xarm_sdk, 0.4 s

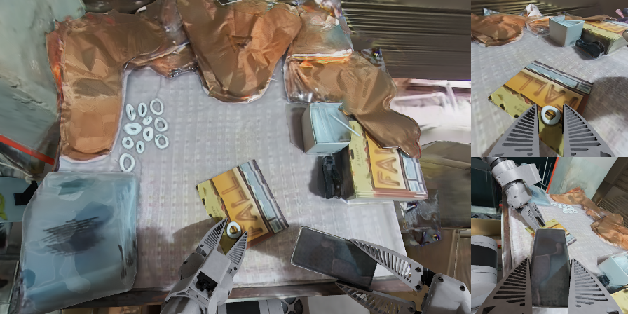R 394 -188 129, 47 66 -59, 88 -34 32, 75. L 468 28 25, 61 -42 -67, -57 -82 0, 45. Camera 450 57 612, 32 -7 -94, -5 -100 6
right.set_servo_cartesian([393.6, -188.3, 129.0, 151.4, -48.2, 90.9])
right.set_gripper_position(532)
left.set_servo_cartesian([467.6, 28.2, 24.7, -180.0, -48.0, -34.7])
left.set_gripper_position(322)

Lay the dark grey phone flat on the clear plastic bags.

right.set_servo_cartesian([402.9, -142.1, 142.6, 146.9, -46.2, 99.6])
right.set_gripper_position(239)
left.set_servo_cartesian([457.7, 48.6, 63.4, -174.6, -49.2, -44.6])
left.set_gripper_position(345)
